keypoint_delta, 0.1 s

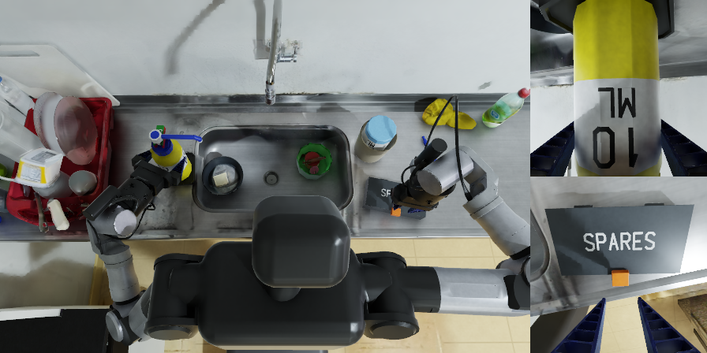R 406 1000 248, 0 100 0, 98 0 -21, 41. L -294 980 416, 36 45 82, -91 0 40, 88. Camera 1218, 0 94 33, 100 0 0

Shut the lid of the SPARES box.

R500500500496500501504500499 L500500500537500483463500516
